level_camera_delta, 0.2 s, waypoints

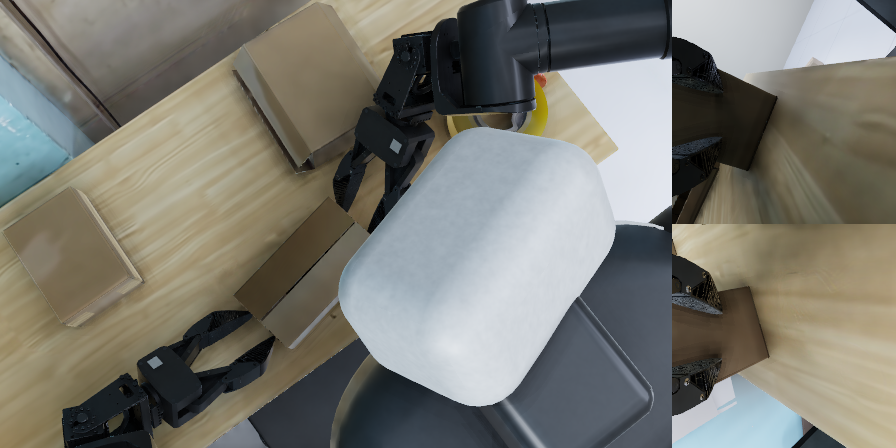R 29 1095 190, -31 67 -67, 68 -33 -65, 45. L -102 1099 46, 73 45 52, -68 37 64, 45. Camera 1159, 0 99 17, 100 0 0

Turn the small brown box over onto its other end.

R511489506502500503498 L496496496498500495499
